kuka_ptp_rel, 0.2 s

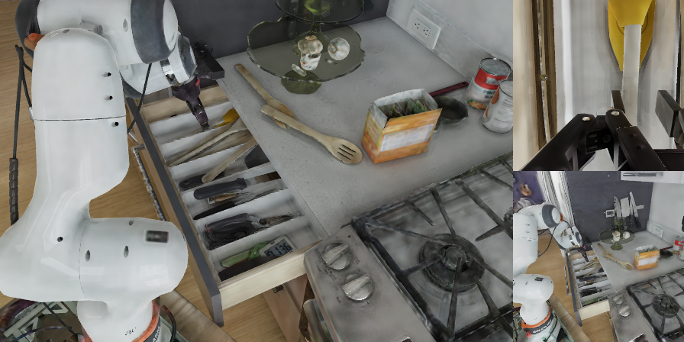R joints 43 36 -6 -107 -19 145 -104, 537 360 -103, 19 -17 -97, -41 -91 8, 32. Camera -99 -367 762, 51 42 -75, 65 -76 1

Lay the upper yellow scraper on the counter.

PTP_REL {A1 0.15, A2 0.01, A3 -0.14, A4 -0.08, A5 0.10, A6 0.10, A7 -0.02}
GRIP(31.0)
